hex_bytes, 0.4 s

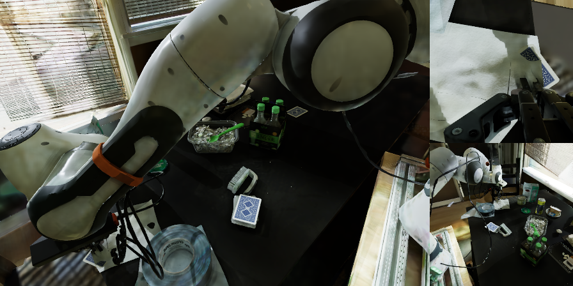R -316 533 292, 0 100 1, -86 1 -51, 8. Camera 554, -3 61 79, 100 5 0

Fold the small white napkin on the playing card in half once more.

7DE6D65A24687C57FBFF3
